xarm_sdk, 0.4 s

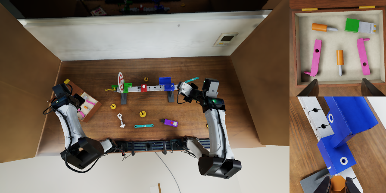R 321 -199 252, 59 51 -63, 80 -45 39, 14. L 270 452 196, 25 33 -91, 80 -59 0, 40. Camera 40 22 909, 35 0 -94, -3 -100 -1
right.set_servo_cartesian([321.2, -198.7, 251.7, 147.9, -42.4, 83.3])
right.set_gripper_position(128)
left.set_servo_cartesian([269.8, 452.4, 196.2, -180.0, -24.5, 53.5])
left.set_gripper_position(368)

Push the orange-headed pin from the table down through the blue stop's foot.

right.set_servo_cartesian([377.1, -183.8, 248.6, 174.1, -69.2, 52.2])
right.set_gripper_position(0)
left.set_servo_cartesian([269.6, 452.6, 196.4, -179.9, -24.5, 53.6])
left.set_gripper_position(366)
